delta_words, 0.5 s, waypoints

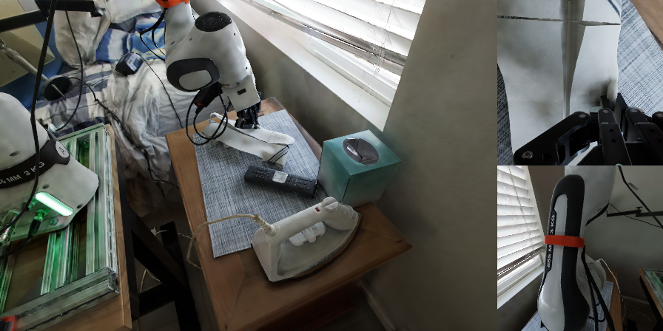R -48 499 619, 13 96 24, 45 -27 85, 9. Camera 545, -10 73 67, 99 13 0

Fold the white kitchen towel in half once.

R left 3 down 2 near 2 tipaway 0 close 9
